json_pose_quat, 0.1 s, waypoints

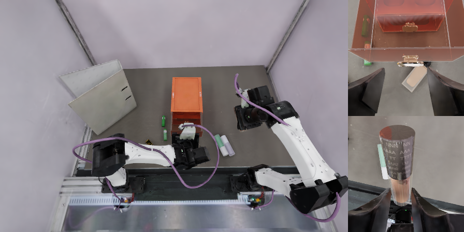R 213 -249 207, 44 11 -89, 25 -97 0, 30. L 193 4 115, 90 -3 -43, -3 -100 -1, 65. Camera -155 30 924, 51 3 -86, -1 -100 -4
{"right": {"position": [0.213, -0.249, 0.207], "rotation": [0.029, -0.964, -0.122, -0.234], "gripper": 0.030}, "left": {"position": [0.193, 0.004, 0.115], "rotation": [0.005, 0.846, -0.017, 0.533], "gripper": 0.065}}

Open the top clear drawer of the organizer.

{"right": {"rotation": [0.031, -0.964, -0.120, -0.235], "gripper": 0.000}, "left": {"position": [0.169, 0.014, 0.136], "rotation": [0.118, 0.900, 0.029, 0.419]}}
